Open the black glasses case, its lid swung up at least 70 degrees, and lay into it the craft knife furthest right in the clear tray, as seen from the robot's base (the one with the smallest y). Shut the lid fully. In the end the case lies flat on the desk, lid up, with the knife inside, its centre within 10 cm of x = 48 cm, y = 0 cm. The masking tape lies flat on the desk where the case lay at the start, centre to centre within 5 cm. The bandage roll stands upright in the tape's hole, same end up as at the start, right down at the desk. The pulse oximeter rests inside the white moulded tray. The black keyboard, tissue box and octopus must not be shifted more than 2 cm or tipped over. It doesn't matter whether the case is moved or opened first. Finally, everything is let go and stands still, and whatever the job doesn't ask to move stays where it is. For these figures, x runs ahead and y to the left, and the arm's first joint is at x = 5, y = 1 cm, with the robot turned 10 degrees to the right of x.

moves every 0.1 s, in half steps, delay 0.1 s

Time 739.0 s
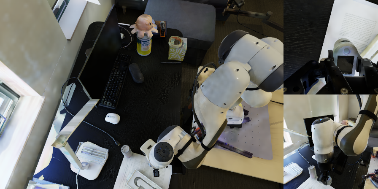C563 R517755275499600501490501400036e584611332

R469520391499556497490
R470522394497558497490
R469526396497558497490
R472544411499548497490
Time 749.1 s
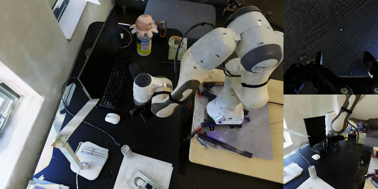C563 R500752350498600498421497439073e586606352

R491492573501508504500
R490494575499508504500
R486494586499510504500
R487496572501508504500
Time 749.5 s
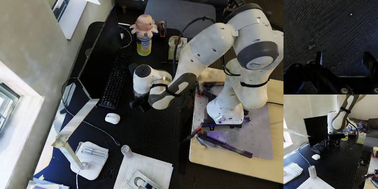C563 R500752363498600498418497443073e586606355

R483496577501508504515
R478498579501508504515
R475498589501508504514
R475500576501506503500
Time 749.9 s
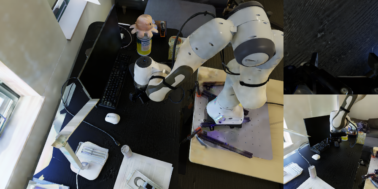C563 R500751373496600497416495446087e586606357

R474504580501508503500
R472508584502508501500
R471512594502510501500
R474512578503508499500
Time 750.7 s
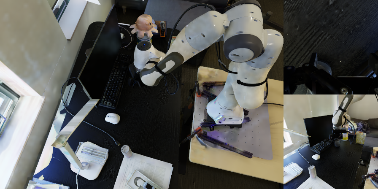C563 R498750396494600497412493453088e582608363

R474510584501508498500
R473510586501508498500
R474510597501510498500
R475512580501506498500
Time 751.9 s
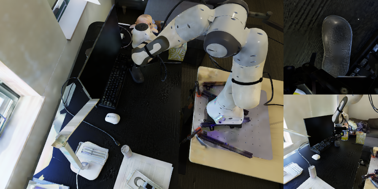C563 R494752426492600497407492463088e573615372

R484532526
R482530526
R483528524
R481526523
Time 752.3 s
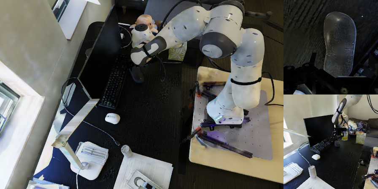C563 R494755428493600497407493464088e571617373

R481526523502502501500
R481520519
R481516517
R480512514
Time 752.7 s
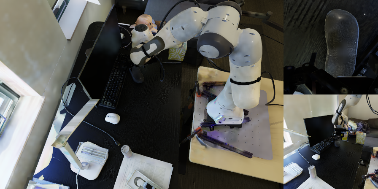C563 R494757429494600496407493464088e570618374

R480510514
R483510513
R485510512
R490510509
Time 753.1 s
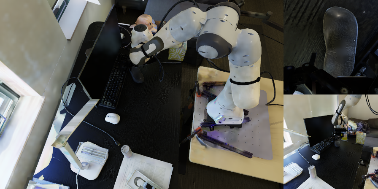C563 R493758430493600497407492464088e569619374

R494506504
hold
hold
R501496498
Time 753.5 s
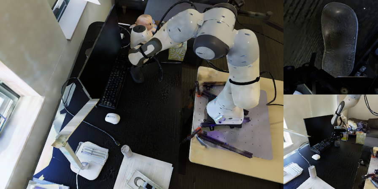C563 R492759431493600498407493464088e567620375

R503496499
R503496499
R503496499
R503496497
R503496497
R503496497
R503496497
R503496497
R503496497
R503496497
R503496497
R503496497
R503498497
R503498497
R505500498
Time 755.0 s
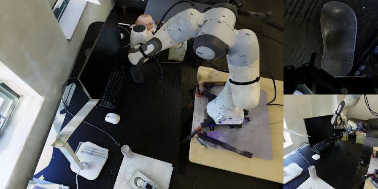C563 R491759432493600498407492464088e568620375

R505500498
R503500497
hold
hold
hold
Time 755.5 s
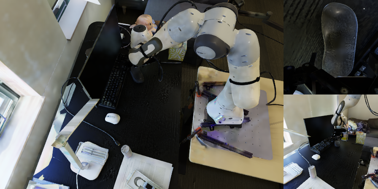C563 R492759431493600497407493464088e568620375

hold
R501522496
R502542494500498500500
R499560496
R495574502
R492574510
R491566514
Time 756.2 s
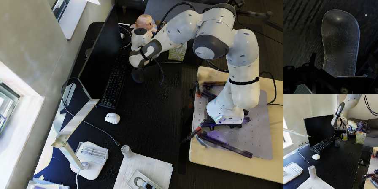C563 R493763428493600496407492464088e567621375

R488548517
R485532518
R481520519
R481516519
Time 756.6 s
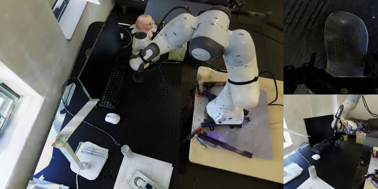C563 R494769428494600496407493464088e564624376

R481516517
R481518517
R484518515
R487516512
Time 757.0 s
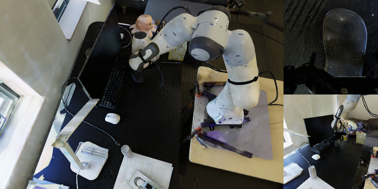C563 R493769429493600497407492464088e563625377

R493512508501500498460
R497506503500500500460
R500498500500500500460
R503494497500500500460
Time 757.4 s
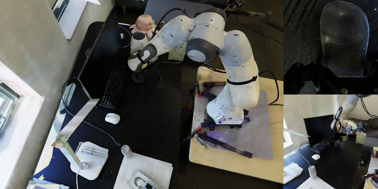C563 R491771431493600498407493464069e562627377

R503494497500500500460
R503494497500500500460
R503494497500500500460
R503494497
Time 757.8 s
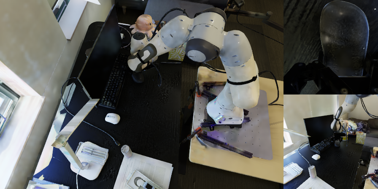C563 R491772431493600498407493464067e562627377

R503494497
R503494497
R503494497
R508472484500506500490
R514452473500512500490
R520444456499528496490
R528444444500542489490
R535454432499550485490
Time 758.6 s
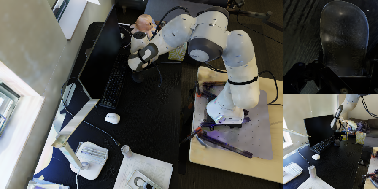C563 R491767428492600498405492470067e563624375

R539466427502552484490
R543474428502554482490
R546478431503554480490
R545478433503554480490
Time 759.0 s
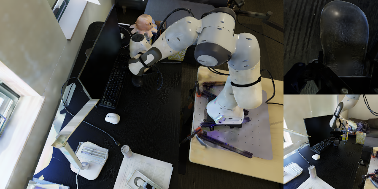C563 R494763418498600497400497495067e566620367

R544478437503556480490
R541478438500554477490
R541478440496552475490
R537478443495550473490
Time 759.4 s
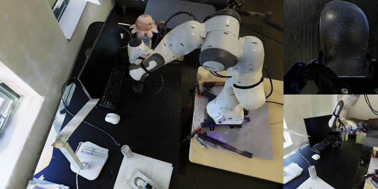C563 R498761407506600495403507522067e568617361

R532478446493550472490
R525478447494550470490
R519480447491550471490
R516482448491550471490
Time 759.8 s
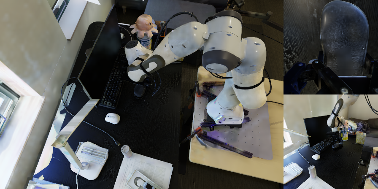C563 R503759396517598486412521543067e569617358

R513484445491550471490
R513488445489550471490
R512492443487548470490
R512496443481544470490
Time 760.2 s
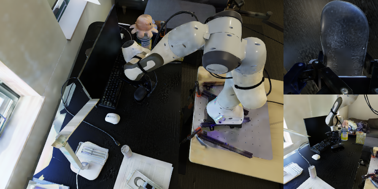C563 R507756385525593472431538561067e568617358

R512502443475540468490
R511506445472538466490
R512508449472538466490
R504512470482528474490
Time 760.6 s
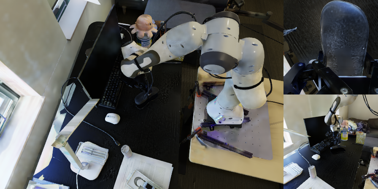C563 R510754375530583453448556565067e566619359

R503514473481526476490
R502514471481524476490
R503512469481524476490
R502516475478518473490
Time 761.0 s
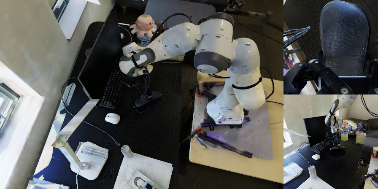C563 R511755370531575442458566563067e563622361

R502520482475512474490
R500522487475508474490
R495522496482506479490
R494524498481504481490
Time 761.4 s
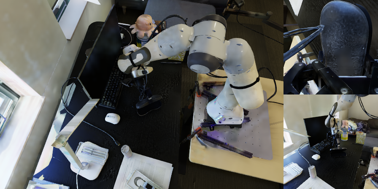C563 R513756366534563430469578555067e559627365

R495524496480502480490
R498522495478500479490
R498522499481500483490
R497522503488500487490
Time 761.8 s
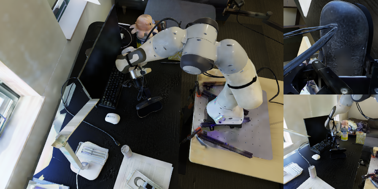C563 R513757364537555425473584548067e555632368

R496518505494500492490
R496512505496500492490
R499506504498500493490
R499504504498500493490
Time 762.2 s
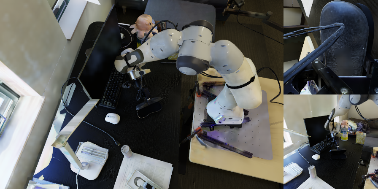C563 R513759364539551423475586545067e552636370

R501508504
R501508504
R501506503
hold
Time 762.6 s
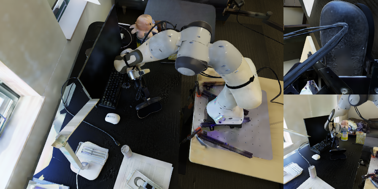C563 R513759365540550423476587544067e552638370

hold
hold
hold
hold
